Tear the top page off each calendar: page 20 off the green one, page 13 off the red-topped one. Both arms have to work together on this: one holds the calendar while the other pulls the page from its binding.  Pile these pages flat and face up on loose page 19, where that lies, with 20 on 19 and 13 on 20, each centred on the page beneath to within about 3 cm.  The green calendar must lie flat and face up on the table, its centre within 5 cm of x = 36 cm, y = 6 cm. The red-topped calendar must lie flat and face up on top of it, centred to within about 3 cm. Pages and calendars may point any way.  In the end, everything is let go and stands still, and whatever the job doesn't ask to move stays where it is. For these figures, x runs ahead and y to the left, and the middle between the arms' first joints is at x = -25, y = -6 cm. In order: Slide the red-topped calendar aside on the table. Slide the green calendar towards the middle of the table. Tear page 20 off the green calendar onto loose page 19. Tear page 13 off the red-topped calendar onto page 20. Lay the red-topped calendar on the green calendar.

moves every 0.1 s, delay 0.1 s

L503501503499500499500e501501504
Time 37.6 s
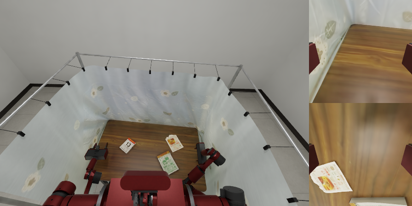C546 R600784369499595531500531405092e563767303 L390779389500534594600496502092e390778246

R503500500 L509502512497501498500e502504517
R503500500 L519507522495502495500e504507532
L531508530492504493500e507508546
L543506535489506493500e509507559
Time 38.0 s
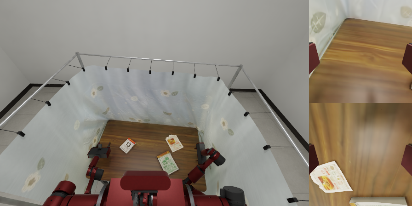C546 R600784369499595531500531405092e563767303 L397783394504541591599490500092e392779253

L553500538488508493500e511503569
L559494537487510494500e512498574
L561488531487512496500e512492576
L562480526487514499500e513485577
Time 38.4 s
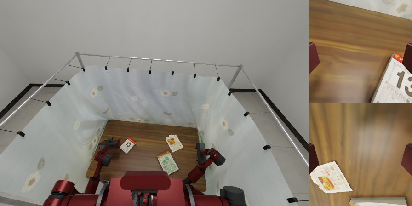C546 R600784369499595531500531405092e563767303 L424784408523560577597478488092e397779284

L558475519487515502500e513479575
L551471512489515503500e512475568
L541470507491514505500e510474559
L529473503493511506500e508475548
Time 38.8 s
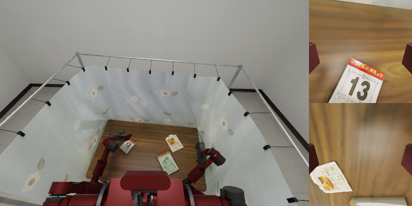C546 R600784369499595531500531405092e563767303 L444777413534572560594478474092e402772308

L519478502495508505500e506479536
L510486501497505503500e503487521
L502492502e501494510
L498496502
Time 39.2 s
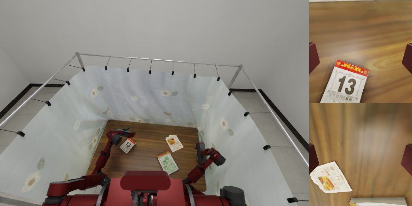C546 R600784369499595531500531405092e563767303 L452770412536578551592480466092e405765321

L498497502
L498497502
L498497502
L499498502
hold
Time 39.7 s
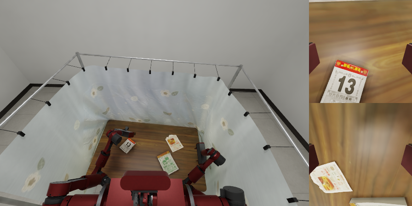C546 R600784369499595531500531405092e563767303 L452770413536578551592480465092e405765322

hold
hold
L503503500499501501500e500499502
L511509501497504504500e501494509
L519517501494508507500e501488517
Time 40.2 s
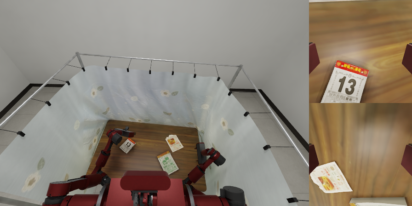C546 R600784369499595531500531405092e563767303 L453771413535580549592482464092e405764324

L524523500490512509500e501482525
L523528498488513512500e501476530
L516530497487513514500e502472532
L507530496486512515500e502469533
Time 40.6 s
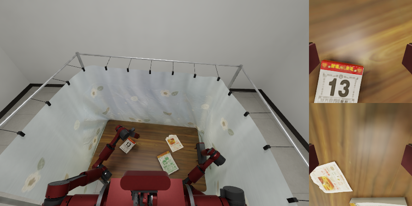C546 R600784369499595531500531405092e563767303 L463784412527592527585490449092e405754335

L497527496485510516500e502466533
L488522497486508516500e503467529
L482517498488505514500e502469525
L480510498490503512500e501473520
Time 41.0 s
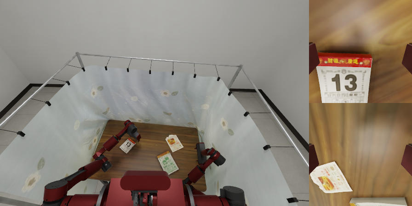C546 R600784369499595531500531405092e563767303 L459794410509599507580496441092e406743346

L481505499492501509500e501479515
L488502500496500505500e501487509
L496500501e500495503
hold
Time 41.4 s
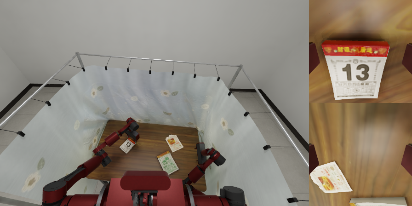C546 R600784369499595531500531405092e563767303 L454796409499600497579500439092e407736351

hold
hold
hold
L499506501500500500476
L498512503500501500476
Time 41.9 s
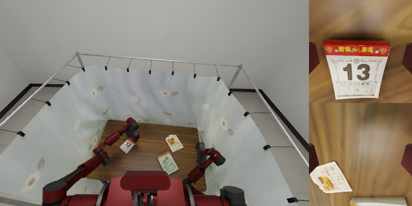C546 R600784369499595531500531405092e563767303 L453796409498600497580500439084e407736352

L498514503500501500492
L498512503
L498510501
L500509500
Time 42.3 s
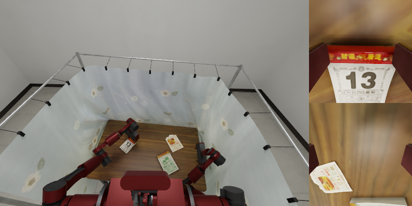C546 R600784369499595531500531405092e563767303 L452800411498600497579500439069e407736351

L498505497500492500500
L495501495500483500500
L494501493500481500500
L493501491499481500500
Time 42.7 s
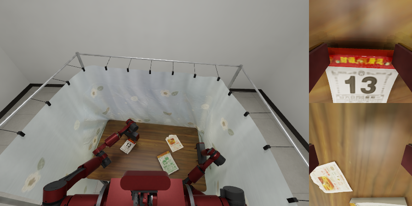C546 R600784369499595531500531405092e563767303 L452802410499600498588500452069e406738350

L493501491499482500500
L493501491500482500500
L493501489500481500500
L493501488500481500500
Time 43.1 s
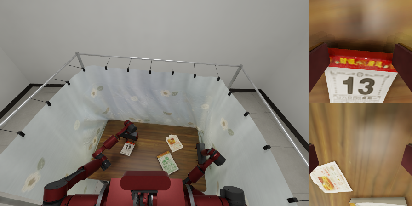C546 R600784369499595531500531405092e563767303 L449802406500600497598499479069e405743346

L492501488500481500500
L492501487499481500500
L495502492499489500500
L496502492500490501500
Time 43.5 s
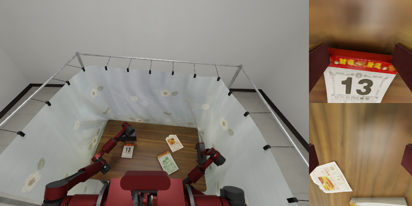C546 R600784369499595531500531405092e563767303 L446802402501600497600499505069e404749341

L494500489500485501500
L496501490500489500500
L496501490500490500500
L495501488500486500500
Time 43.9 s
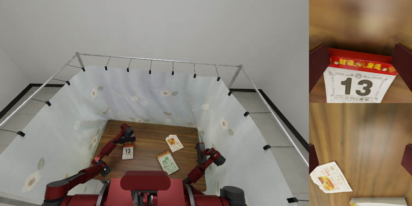C546 R600784369499595531500531405092e563767303 L444802398500600498597500525068e404753337

L496501490500488500500
L496501489499489500500
L495500488500486500500
L496500489500488500500
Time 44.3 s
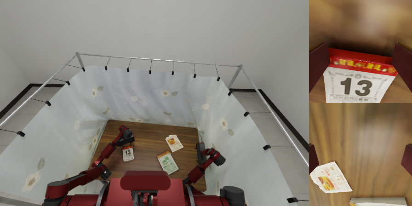C546 R600784369499595531500531405092e563767303 L442802394501600498591500541068e404757333

L497502488499489500500
L496501487500487500500
L496501487500487500500
L497501488500489499500
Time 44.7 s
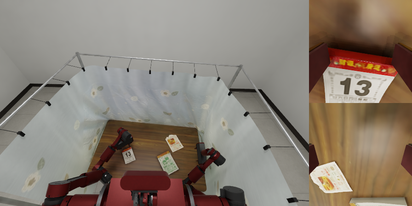C546 R600784369499595531500531405092e563767303 L440802389502600498582500557068e406761328

L498501489500490499500
L499501493500493500500
L500497497
L500494499
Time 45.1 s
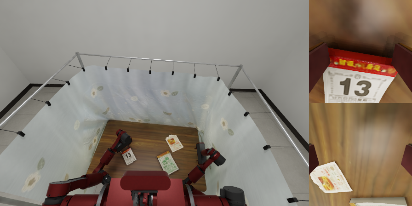C546 R600784369499595531500531405092e563767303 L439802386502600498575500567068e407763324

L500490500
L500487500
L500487499
L500486500
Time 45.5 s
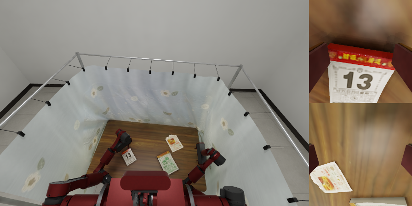C546 R600784369499595531500531405092e563767303 L439799384502600497574501567068e408763325

L500486500
L501492500
hold
hold
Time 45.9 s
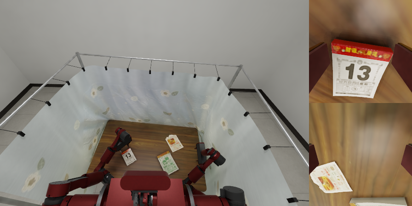C546 R600784369499595531500531405092e563767303 L439795384502600497574501567068e409761326

hold
R499501500500498499500e500501498
R498501501501494497500e500502495
R495501503502488495500e501504491
R491503505503482493500e502506487
R488504505504477491500e503508482
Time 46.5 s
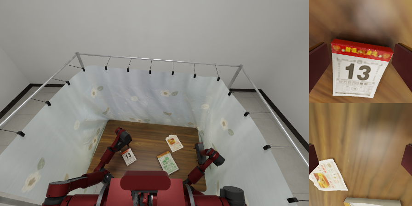C546 R599785370500594533514533407092e563768301 L439794384502600497574501567068e409761326

R483504505505473489500e503509478
R478505504505470488500e503509475
R473507503505467487500e504509473
R469508501506464487500e505509471
